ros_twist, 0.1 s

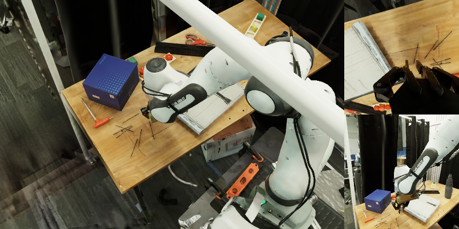R 528 123 97, 3 0 -100, 36 93 1, 22. Camera -41 552 1234, 40 -36 -84, -67 -74 -1

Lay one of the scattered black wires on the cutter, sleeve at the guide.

twist: {linear: {x: 0.002, y: 0.019, z: -0.135}, angular: {x: -0.03, y: -0.01, z: -0.20}}
gripper: {position: 0.022}
